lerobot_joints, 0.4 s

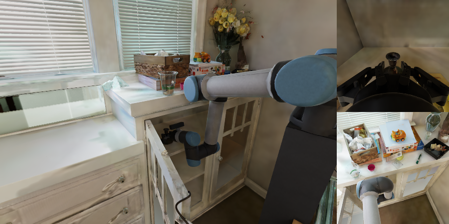R joints -194 15 71 -246 -89 0, 715 -39 59, 91 -21 -34, -22 -97 0, 53. Camera -3 688 637, 64 -67 -38, -72 -70 0
{"j1.pos": -194.2, "j2.pos": 14.7, "j3.pos": 71.4, "j4.pos": -246.1, "j5.pos": -88.8, "j6.pos": -0.5, "grip.pos": 62}

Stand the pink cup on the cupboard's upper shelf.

{"j1.pos": -194.2, "j2.pos": 13.1, "j3.pos": 75.3, "j4.pos": -248.3, "j5.pos": -88.8, "j6.pos": -0.6, "grip.pos": 63}
